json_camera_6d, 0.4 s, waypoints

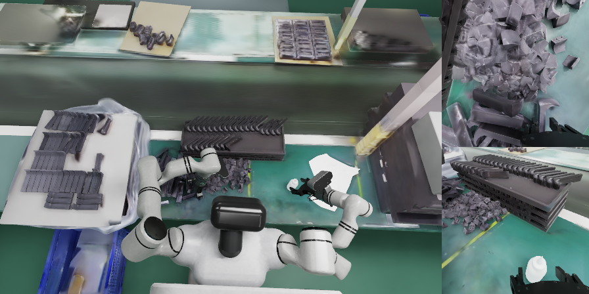R 345 170 1216, -40 -10 91, 79 -54 28, 64. L -117 205 1233, -24 51 83, 33 84 -42, 27. Camera 1233, 1 -46 -89
{"right": {"position": [0.345, 0.170, 1.216], "rotation": [-0.465, -0.835, -0.295, 0.793, -0.541, 0.282], "gripper": 0.064}, "left": {"position": [-0.117, 0.205, 1.233], "rotation": [0.911, -0.172, 0.375, 0.332, 0.844, -0.421], "gripper": 0.027}}

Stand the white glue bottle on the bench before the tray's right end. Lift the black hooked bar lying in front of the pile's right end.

{"right": {"position": [0.334, 0.167, 1.241], "rotation": [-0.466, -0.834, -0.296, 0.791, -0.542, 0.283], "gripper": 0.064}, "left": {"position": [-0.116, 0.214, 1.252], "rotation": [0.917, -0.160, 0.365, 0.318, 0.846, -0.427], "gripper": 0.027}}
